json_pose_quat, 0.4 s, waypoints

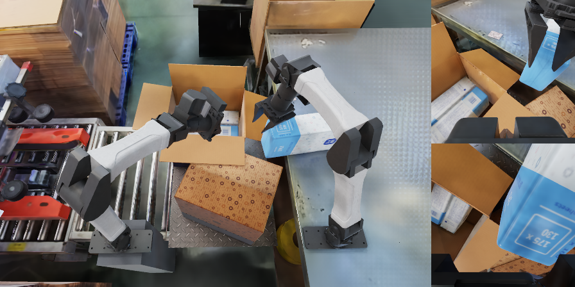R 341 -111 488, -2 19 -98, -85 -52 -8, 47. L 330 27 466, 42 -68 -60, -80 -59 10, 0. Camera -122 46 1212, 48 -1 -88, -2 -100 0
{"right": {"position": [0.341, -0.111, 0.488], "rotation": [0.076, -0.870, 0.483, 0.055], "gripper": 0.047}, "left": {"position": [0.330, 0.027, 0.466], "rotation": [0.241, 0.809, -0.384, 0.374], "gripper": 0.000}}

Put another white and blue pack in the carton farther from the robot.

{"right": {"position": [0.352, -0.151, 0.518], "rotation": [0.182, -0.928, 0.319, 0.057], "gripper": 0.037}, "left": {"position": [0.328, -0.045, 0.488], "rotation": [0.376, 0.724, -0.456, 0.355]}}
